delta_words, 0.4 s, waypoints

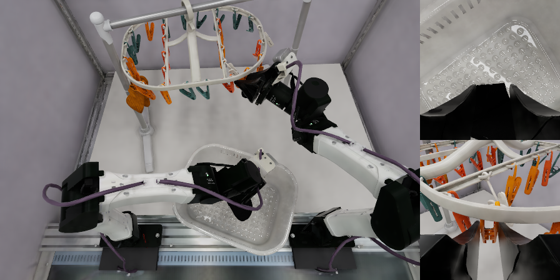R 69 510 483, -77 -18 61, 61 1 79, 18. L 78 723 244, 54 74 41, 59 2 -81, 40. Camera 856, -4 87 49, 100 4 0

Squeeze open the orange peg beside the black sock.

R right 0 tipaway 0 close 18 L left 30 up 63 away 41 tipaway 12 ccw 6 tipright 13 close 20
